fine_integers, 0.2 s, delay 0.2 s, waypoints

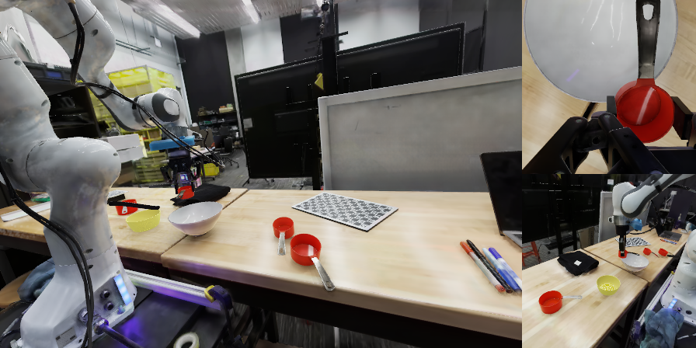R 344 3 131, -14 -8 -99, -44 90 -1, 53. Camera -275 -558 339, 90 38 -23, 36 -92 -13
34379,301,13147,6809,-29080,742,5315

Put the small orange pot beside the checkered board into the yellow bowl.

33051,5132,13160,6399,-28884,511,1353
